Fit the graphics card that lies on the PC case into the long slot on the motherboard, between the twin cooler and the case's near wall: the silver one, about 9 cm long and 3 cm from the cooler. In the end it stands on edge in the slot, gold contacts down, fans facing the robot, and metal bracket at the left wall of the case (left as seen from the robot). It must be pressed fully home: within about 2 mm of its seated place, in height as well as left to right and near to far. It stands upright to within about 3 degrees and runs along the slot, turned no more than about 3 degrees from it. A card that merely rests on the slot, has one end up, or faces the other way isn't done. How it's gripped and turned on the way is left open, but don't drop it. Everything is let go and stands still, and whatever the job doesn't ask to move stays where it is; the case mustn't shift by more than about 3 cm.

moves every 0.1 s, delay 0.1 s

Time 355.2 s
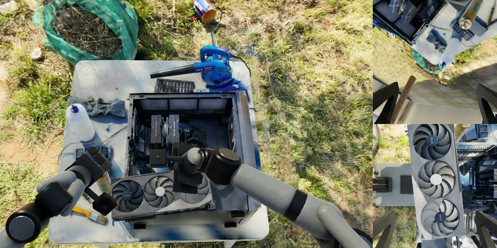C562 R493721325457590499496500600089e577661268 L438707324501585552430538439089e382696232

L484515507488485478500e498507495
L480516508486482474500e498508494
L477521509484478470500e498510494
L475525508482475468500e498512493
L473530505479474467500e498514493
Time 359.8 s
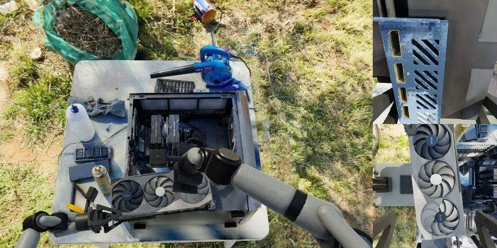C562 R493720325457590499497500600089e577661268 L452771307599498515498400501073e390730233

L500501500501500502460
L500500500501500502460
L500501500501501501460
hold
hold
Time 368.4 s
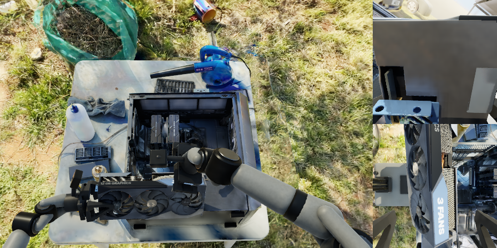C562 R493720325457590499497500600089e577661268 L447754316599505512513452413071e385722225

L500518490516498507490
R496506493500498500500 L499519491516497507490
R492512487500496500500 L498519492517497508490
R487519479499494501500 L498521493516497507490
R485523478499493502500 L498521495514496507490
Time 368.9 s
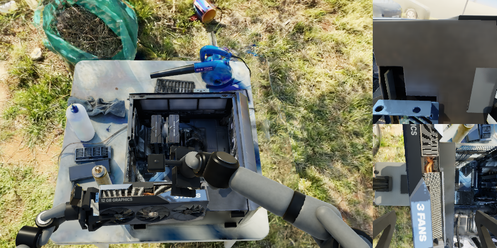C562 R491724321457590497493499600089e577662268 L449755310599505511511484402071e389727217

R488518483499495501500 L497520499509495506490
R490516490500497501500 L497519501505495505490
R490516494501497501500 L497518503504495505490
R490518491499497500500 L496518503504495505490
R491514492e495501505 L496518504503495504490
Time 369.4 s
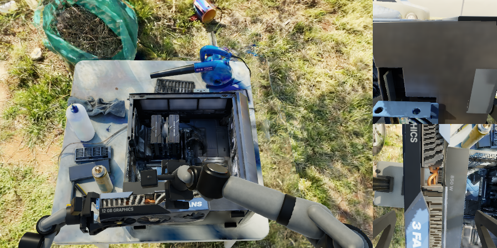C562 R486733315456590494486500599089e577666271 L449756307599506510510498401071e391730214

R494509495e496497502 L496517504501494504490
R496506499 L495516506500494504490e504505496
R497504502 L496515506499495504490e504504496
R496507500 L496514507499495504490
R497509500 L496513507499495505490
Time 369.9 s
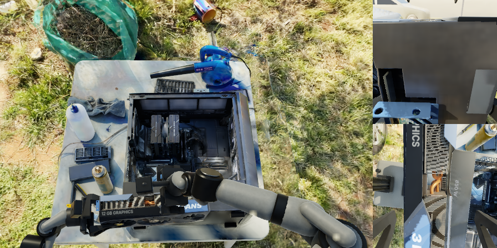C562 R483736314456590494485499599089e575666273 L449758307599506511511500401070e392732213

R497510500 L497511506499495504490
R498509499 L497507504499496502490
R499506500 L498505503499497501490
R500504501 L498503503
R501503501 L498501503
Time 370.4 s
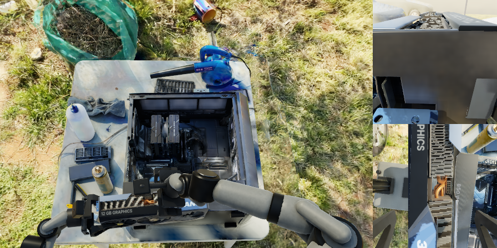C562 R482738313456589493485500599089e574668274 L449761307599509514514500401070e392732213

R502503501
R502503501
R502503501
R502502501
hold
hold
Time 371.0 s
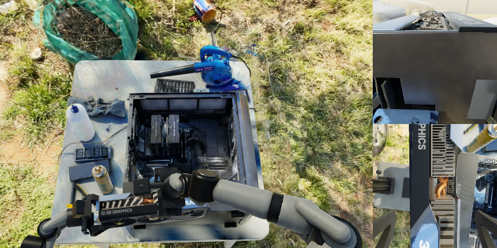C562 R482739313456589493485500599089e574669275 L448761308599509514515499401070e392732213

hold
R497509500
R494518499
R491521496
R490517496
R492513499
R495509499
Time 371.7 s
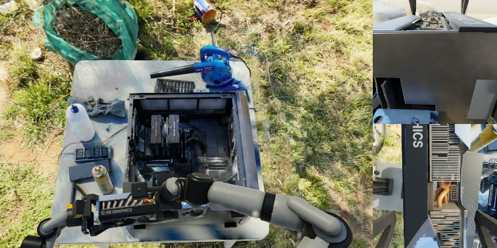C562 R479747313456590493485500599089e572674278 L448761308598509515515499401070e392732213

R495507499
R495507499
R495507498
R496507499
R497504500
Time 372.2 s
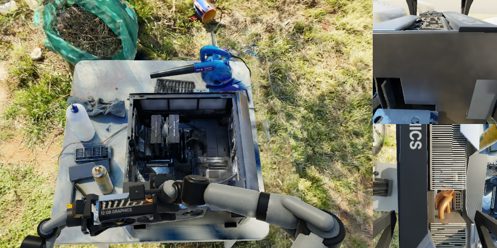C562 R477751313456590493485500599089e571677280 L448761308598509515515499401070e392732213

R497504499
R496505499
R496504499
R498502499499500501460
R499500500500500501460
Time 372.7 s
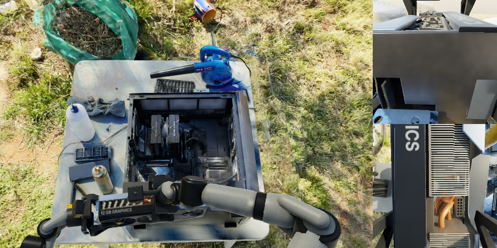C562 R476753312456590493485500599082e570678281 L448761308598509515515499401070e392732213

R499499500500500500460
R499499500500500500460
R499499500500500500460
R499499500500500500460
hold
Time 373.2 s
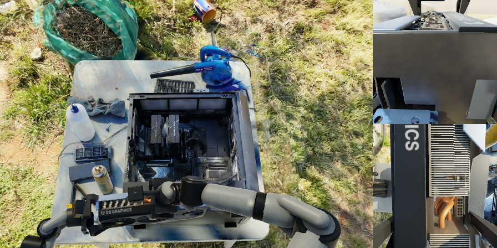C562 R476753313456590493486500599071e570678281 L448761308598509515515499401070e392732213

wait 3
R499497500 L500499500
R500495500 L500498500
R500493500 L500499500500500500521
R500492500 L500499500500500500521
R503489501 L490499498500500500518
R502482503 L482503492
R506475505502498503490 L475503490
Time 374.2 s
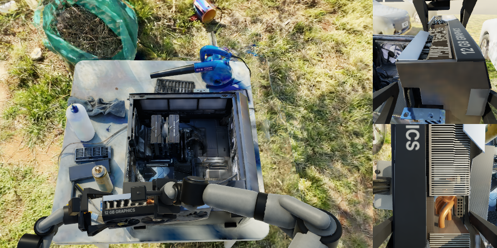C562 R480754312459591492488503599071e571678280 L445757310598508517516502401089e392731213

R509470505503498503490 L473504489497502501500
R514469514504498503490 L478505490497501501500
R518471522504499502490 L483506492497501501500e503502495
R514476534504500501490 L491507491497502501500
R509480543505501500490 L494507493497502501500
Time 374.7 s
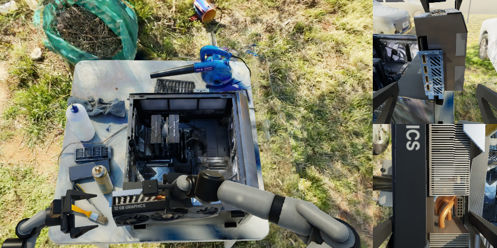C562 R489747317458590489488506599071e575672275 L434755308598508517517502401089e393731211

R502482542506501500490 L498507494498502501500
R497482539505500500490 L499508494497501501500
R493483537503499501490 L500508494497502500500
R492483538504499501490 L501507494
R494484542505500501490 L500508494
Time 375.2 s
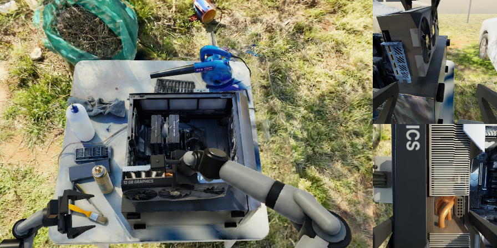C562 R492747335461592493493505600071e570673280 L432755307598508517517502401089e393731211

R496486542505501500490 L501508494
R495487538504500500490 L501507496
R496489537504500501490 L501504497
R495489534504499502490 L500503498
R495488530504499501490 L500502499
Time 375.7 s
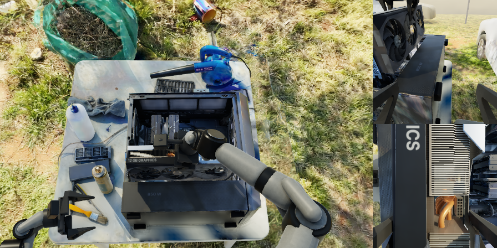C562 R494750352463593495497504600071e564677286 L433756306598508515515501401089e393731211

R496487526504499501490
R494484520504499502490
R493483517504499502490
R494483516504499502490
R494483517505499502490
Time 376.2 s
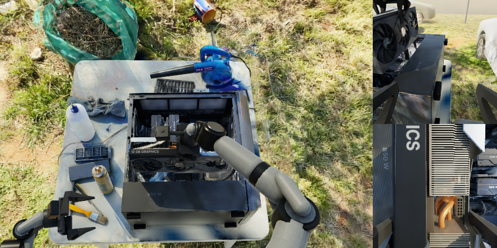C562 R495753357464593495499505600071e560680289 L433756306598508515515501401089e393731211

R495482517504499502490
R494482516504498501490
R494482516505498501490
R493482515505498502490
R493481513504499502490
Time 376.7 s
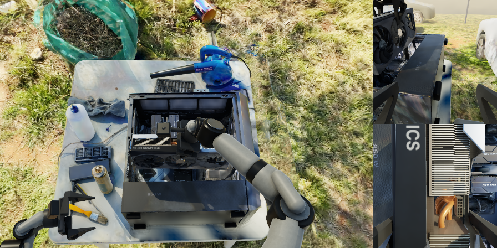C562 R496754361465593496499504600071e558681290 L433756306598508515515501401089e393731211

R494480511504499502490
R493479509504499502490
R493478509504498502490
R493479509504498502490
R493479509504499502490
R495482509504499501490
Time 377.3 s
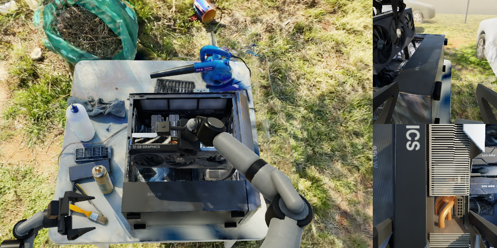C562 R496752363463593496499503600071e558681290 L433756306598508515515501401089e393731211

R497488506503499501490
R497494502
hold
hold
hold
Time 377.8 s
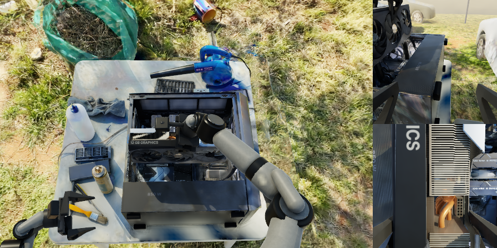C562 R494749364463593498498501600071e557681291 L433756306598509515515501401089e393731211

hold
R498509502
R496519503501500501490
R496532502
R497540499
R499530498
R499530498
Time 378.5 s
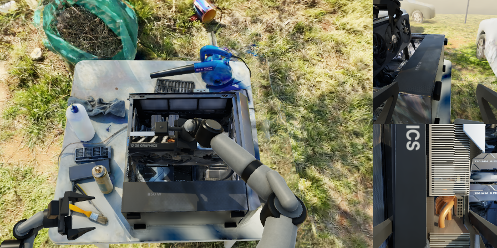C562 R494762365462593500498500600071e556687292 L433756306598509515515501401089e393731211

R498533500
R497527500
R497530496
R497533499
R496527499
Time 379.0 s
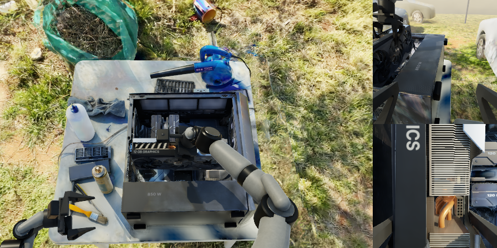C562 R494773366462593500498499600071e554693293 L433756306598509515515501401089e393731211

R495527496
R494525498
R492525499
R493518497
R493515497
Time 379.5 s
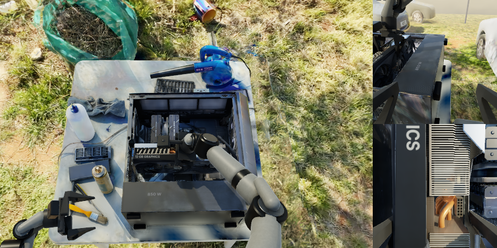C562 R494785366463593500498500600071e550700294 L433756306598509515515501401089e393731211

R494512499
R494512499
R494512497
R494510497
R493509497
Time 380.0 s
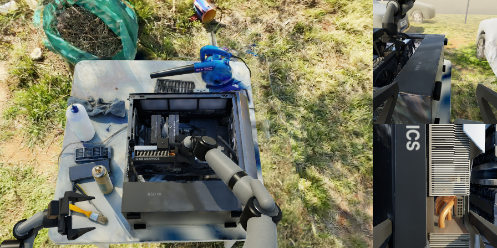C562 R493790366463593500499500600071e548703294 L433756306598509515515501401089e393731211

R493509498
R493510497
R494508496
R495505496
R495503498
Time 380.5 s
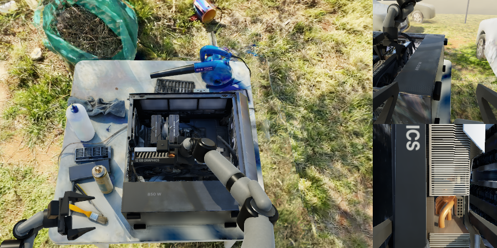C562 R493793366463593500498500600071e546705294 L433756306598509515515501401089e393731211

R495502498
R495501498
R497501498
R498501498
R498501498
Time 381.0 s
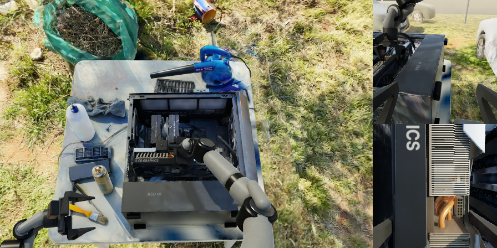C562 R492794366462593499498500600071e546705294 L433756306598509515515501401089e393731211

R499501499
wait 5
R500502499
R500504499500499501490
R500505499
R501505499
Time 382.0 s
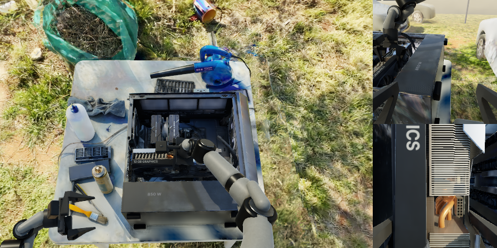C562 R491795365461592499497500600071e545706294 L433756306598509515515501401089e393731211

R501503500
R501502501
R501503502
R501504502
R500504501
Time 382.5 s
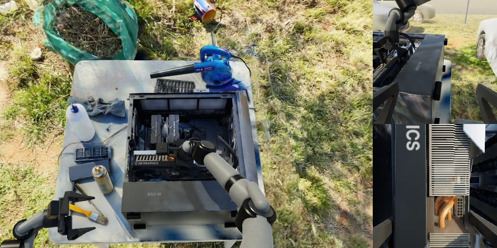C562 R492797365461592499497500600071e545707294 L433756306598509515515501401089e393731211

R499504499
R499504499
R499504498
R499503499
R499502499
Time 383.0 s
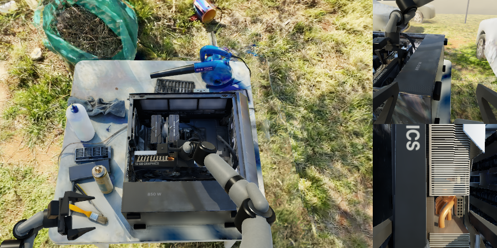C562 R492798365461592499497499600071e545708294 L433756306598509515515501401089e393731211

R499502499
R499502499
R499501499
R499501499
R499501498
hold
R499502498
R499504498
R500505498
R500506498
R500507498
R500508497
R499509497
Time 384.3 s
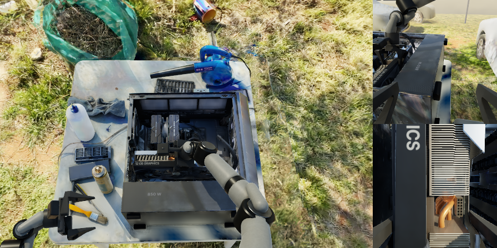C562 R492798365461592499497500600071e544708294 L433756306598509515515501401089e393731211

R499510497
R500510496
R501511496
R501512496
R501513496
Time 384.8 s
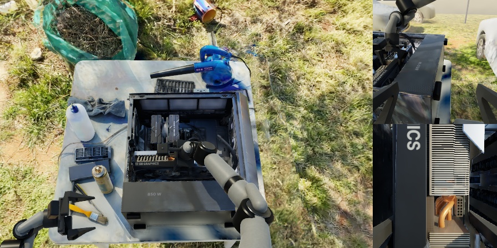C562 R492799365461592499496500600071e544708294 L433756306598509515515501401089e393731211

R501510496
R501509496
R501509496
R501509496
R501509496
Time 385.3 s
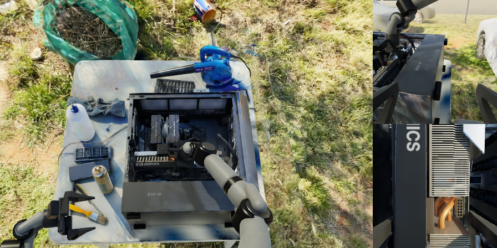C562 R492800365461592499496499600071e544709294 L433756306598509515515501401089e393731211

R501509496
R501509496
R501509496
R501509496
R501509496
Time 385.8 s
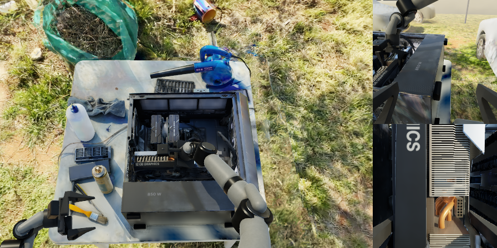C562 R492800365461592499496500600071e544709294 L433756306598509515515501401089e393731211

R501509496
R501509496
R501509496
R501509496
R501509496
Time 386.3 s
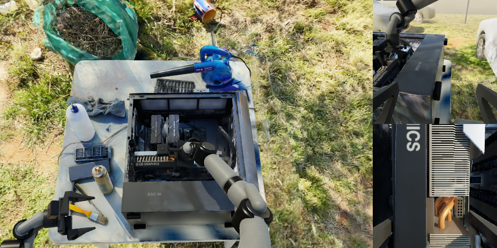C562 R492800365461592499496500600071e544709294 L433756306598509515515501401089e393731211

R501509496
R501509496
R501509496
R501509496
R501509496
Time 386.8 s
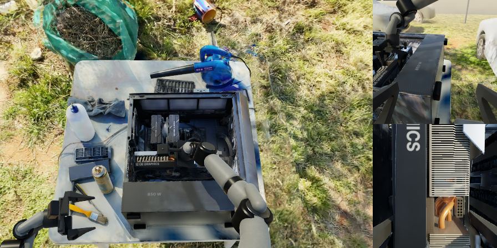C562 R492800365461592499496500600071e544709294 L433756306598509515515501401089e393731211

R501509496
R501509496
R500503498
R500498499
R500499499500501499514
R501499499500501499512
R501499500500500499510
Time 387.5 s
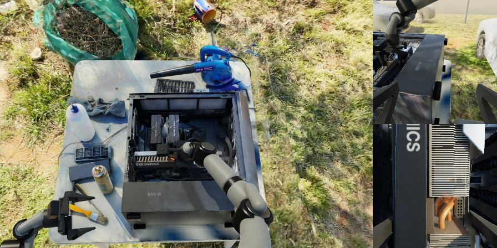C562 R490797366460592500496498600080e544709294 L433756306598509515515501401089e393731211

R508508496498501498500
R512512495498502498500
R511512495498502498500
R511511495498502498500
R510501495498501498500
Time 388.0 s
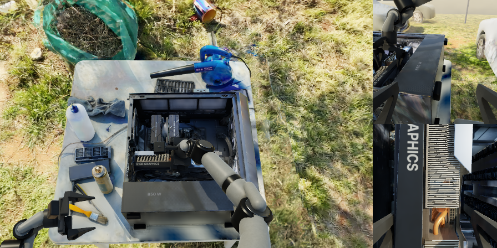C562 R489796366459591500496498600082e544707294 L433756306598509515515501401089e393731211

R508489496
R506470499
R504456502
R506448498
R510448491
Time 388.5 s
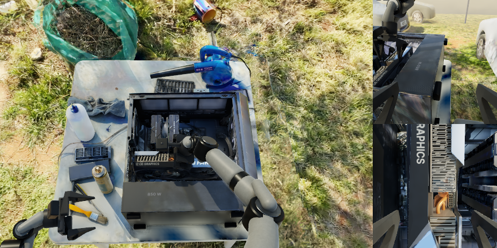C562 R492785365460592500497499600082e550701293 L433756306598509515515501401089e393731211

R511448486500500499508
R511449483500500499508
R510458484500500499505
R509466486
R506483491
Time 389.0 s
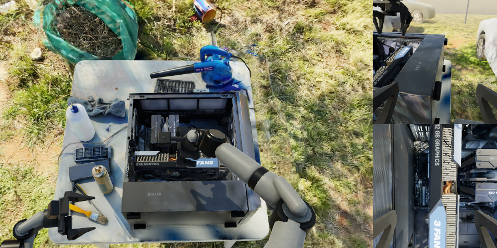C562 R496760358461592501497498600089e562686289 L433756306598509515515501401089e393731211

R502495495
R500501497
R500502496
R500502496
R499502496
R499501497
R499501498
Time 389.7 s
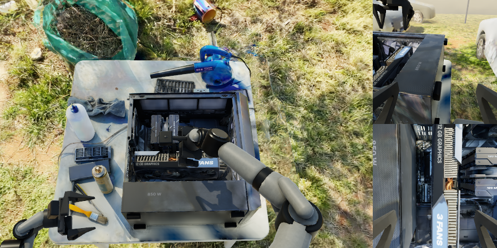C562 R497758358461592501497498600089e563683287 L433756306598509515515501401089e393731211

hold
hold
hold
hold
hold
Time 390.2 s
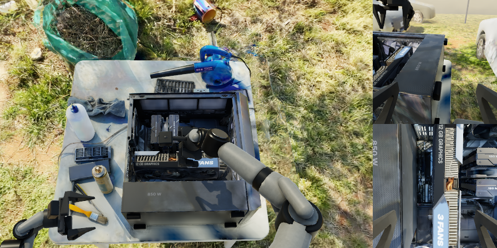C562 R497758357461592500497498600089e563683287 L433756306598509515515501401089e393731211

hold
hold
hold
hold
hold
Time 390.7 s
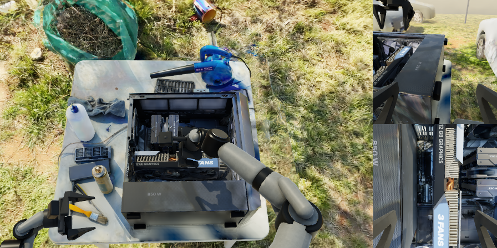C562 R497758357461592500497498600089e563683287 L433756306598509515515501401089e393731211

hold
hold
hold
hold
hold
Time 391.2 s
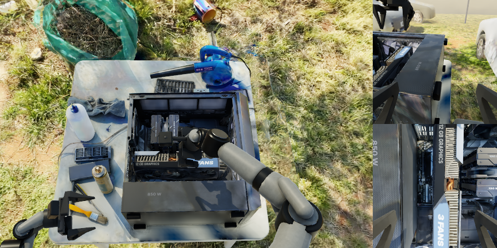C562 R497758357461592500497498600089e563683287 L433756306598509515515501401089e393731211

done
